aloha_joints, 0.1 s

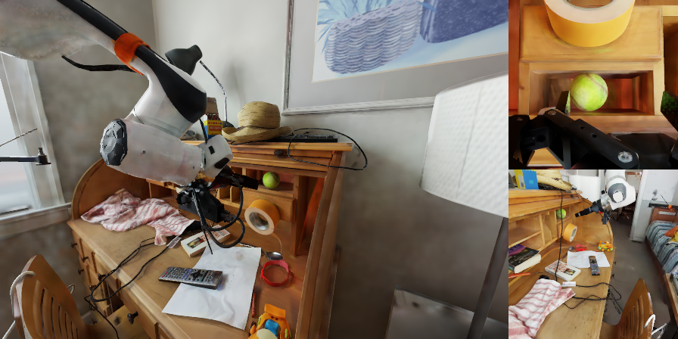R joints -17 18 -9 -114 119 147 -134, 691 -270 292, 91 6 -40, -7 100 0, 88. Camera 318 -598 435, 77 61 -19, 62 -79 1
[-0.305, 0.310, -0.153, -1.996, 2.072, 2.567, -2.331, 1.00]

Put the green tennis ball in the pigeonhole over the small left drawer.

[-0.326, 0.355, -0.159, -1.958, 2.174, 2.500, -2.421, 1.00]
